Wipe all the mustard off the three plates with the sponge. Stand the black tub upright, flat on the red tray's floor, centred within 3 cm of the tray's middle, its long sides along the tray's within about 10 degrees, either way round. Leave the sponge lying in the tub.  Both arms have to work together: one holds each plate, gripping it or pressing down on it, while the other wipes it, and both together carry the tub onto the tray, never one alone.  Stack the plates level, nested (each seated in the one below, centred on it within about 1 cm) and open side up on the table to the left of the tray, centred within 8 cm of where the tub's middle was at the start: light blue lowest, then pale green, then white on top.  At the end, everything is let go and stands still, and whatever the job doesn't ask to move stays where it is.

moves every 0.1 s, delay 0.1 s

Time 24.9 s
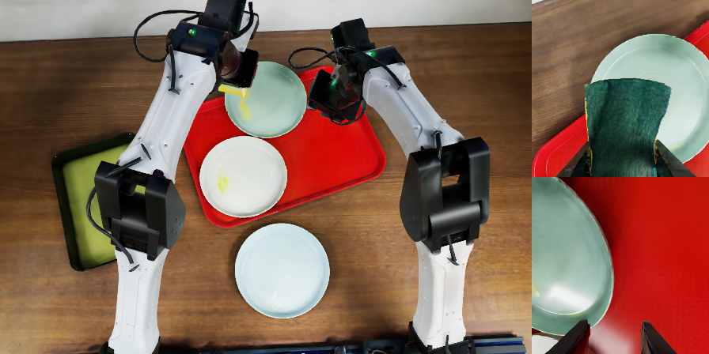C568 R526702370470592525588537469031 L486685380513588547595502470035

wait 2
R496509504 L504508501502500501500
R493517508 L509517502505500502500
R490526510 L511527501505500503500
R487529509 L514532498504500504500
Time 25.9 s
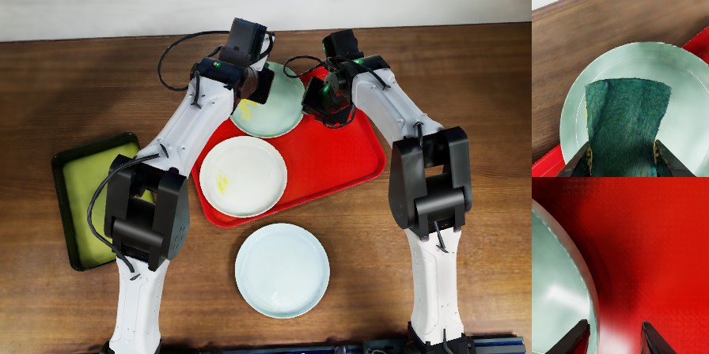C568 R524715375470592524588536469031 L493698382512581558595508469035

R491506503 L507524500502497502500
R493503502 L507526500500497502500
R494500501 L503524499498497502500
R494499501 L501522499497498502500
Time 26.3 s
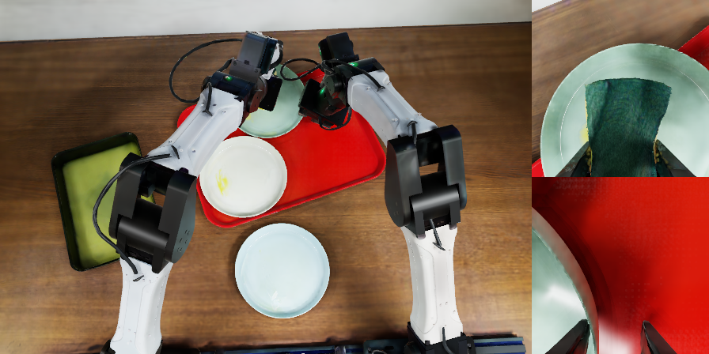C568 R523717375470592524588536469031 L496701383511578562595511470035

R494499501 L499523498496498502500
R494499501 L499523498496498501500
R495500500 L499523498496498501500
R498500501 L499523498496498501500
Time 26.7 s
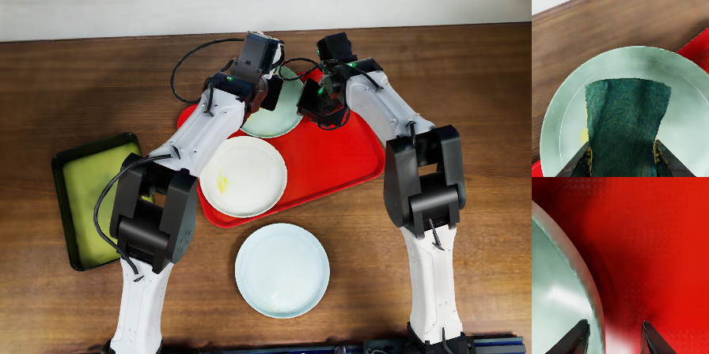C568 R521717375470592524588537469031 L497701383510577562595511470035

L499522498496498502500
L499520498496499502500
L500512498
L500503499
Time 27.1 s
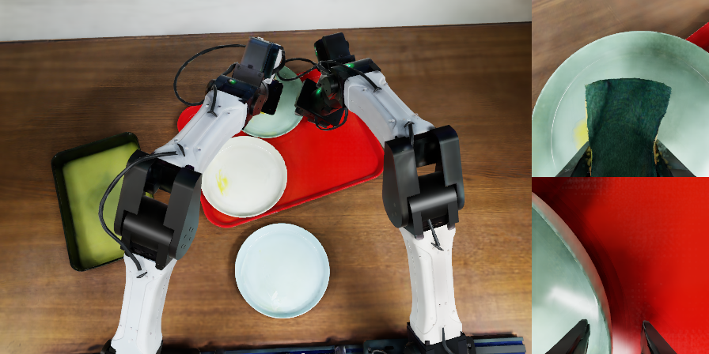C568 R521717375470592524587537469031 L496706383508580560595512471035

L500498500
L501498500
L501497500
L501497501
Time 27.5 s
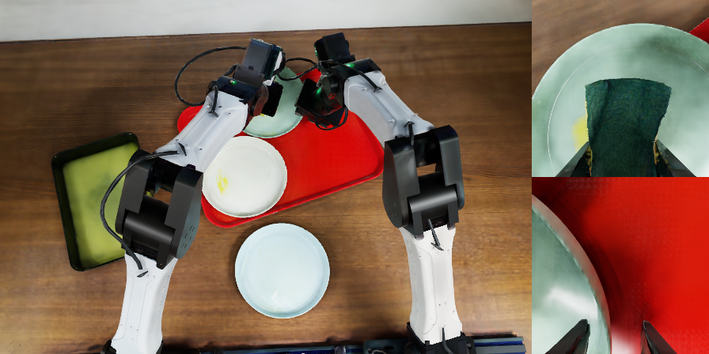C568 R521717375470592525588537469031 L496707382508580559595512471035

L501497501
L500497502
L500497501
L500497501
L500497501
L500497501
L500497501
L500497501
L500497501
L500497501
L500497501
R500500499500499500470 L500504502
R500500500500499500470 L500510503
R500500500500500500490 L499516504
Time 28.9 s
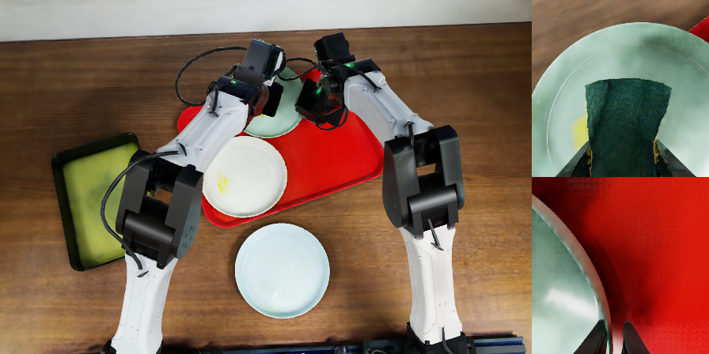C568 R521717376470592525588537469007 L496707382508580560595512471035

R501502498 L498523502
R501502498 L498525498
R501502498 L497523496497500501500
R501502498 L497519495497500501500
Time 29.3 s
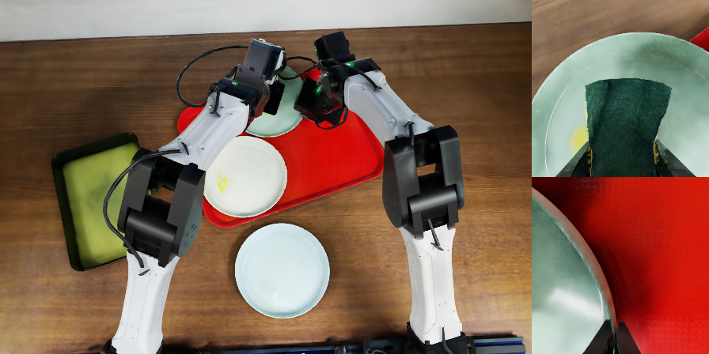C568 R520716376470592525587537469004 L497708384509578562595511472035

R501502498 L497518494496501501500
R501502498 L497518493496501501500
R501502498 L497518494496501501500
R501502498 L497516495497501501500
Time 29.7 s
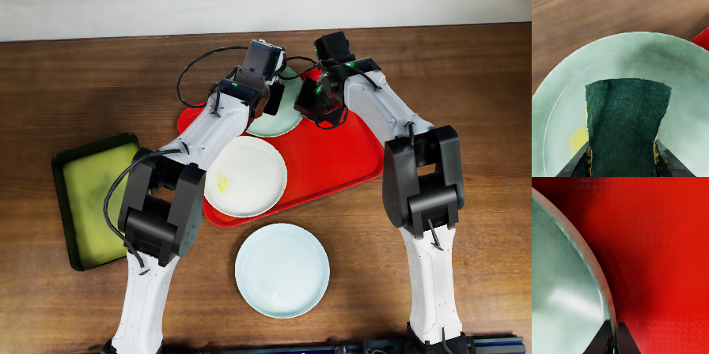C568 R520716376470592525587537469004 L497709384509578562595511472035

R501502498 L498511497
R501502498 L499506499
R501502498
R501502498
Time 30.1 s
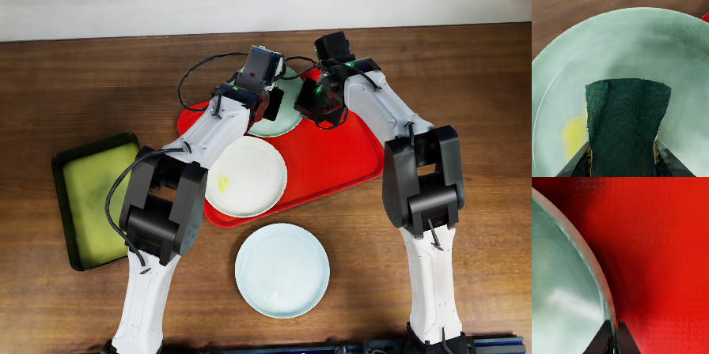C568 R520716376470592525587537469004 L497712383508580560595512471035

R501502498
R501502498
R501502498
R501502498
R501502498
R501502498
R501502498
R501501498 L500508501
R501501498 L500519502
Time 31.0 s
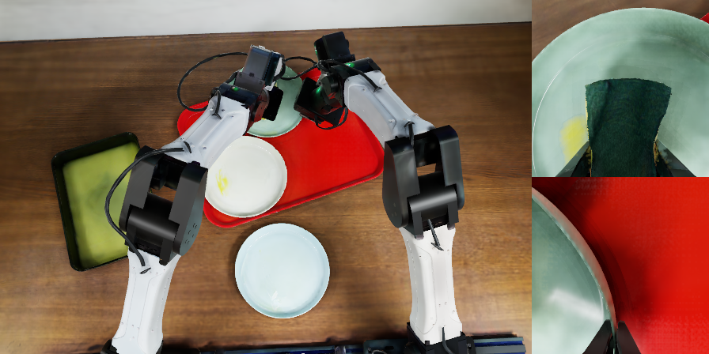C568 R520716376469592525587538469004 L497712383509579560595512471035

R501501498 L498518515
R501501498 L496514527
R501501498 L484502519
R502501498 L468506501
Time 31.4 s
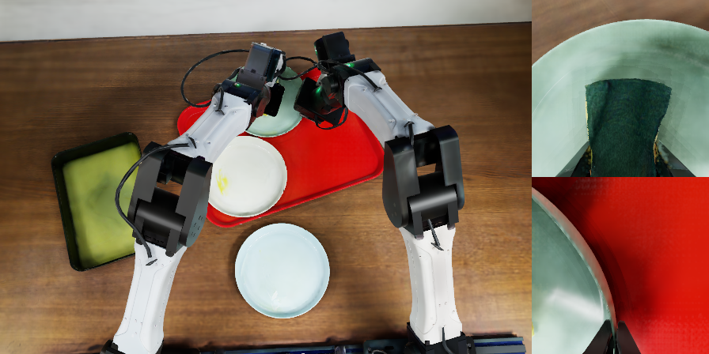C568 R520716376469592526587538469004 L497716389510579560595511470035

R501501498 L468507491
R501501498 L476509476496498504500
L487512465496497504500
L501513462496497504500
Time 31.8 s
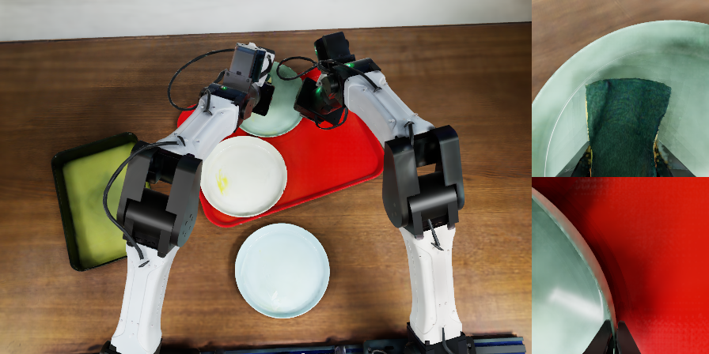C568 R520716376469592526587538469004 L493715389513577562595509469035

L513514464495497504500
L522513469495498503500
L527513470495499502500
L511510484495500500500
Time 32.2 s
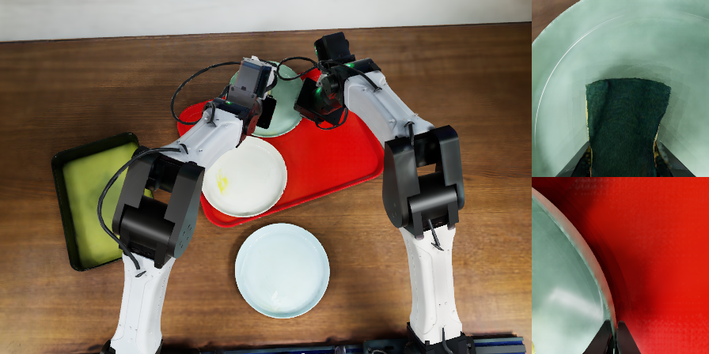C568 R520716376469592526587538469004 L494717381508577563595513472035

L493507498495500500500
L482505507496500500500
L480502516497500500500
L479502523
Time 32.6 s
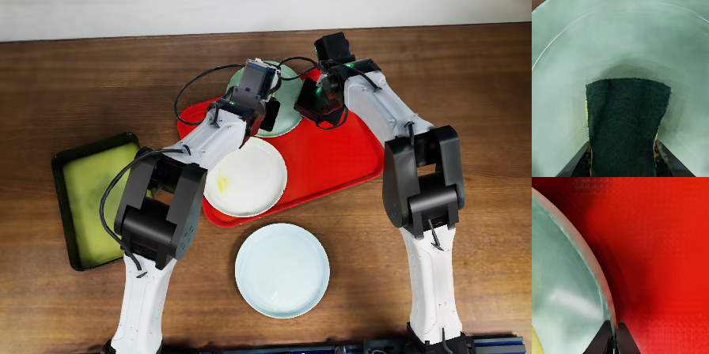C568 R520716376469592526587538469004 L495717380510579561595511470035

L485502530
L494503532
L512505525
L527508515
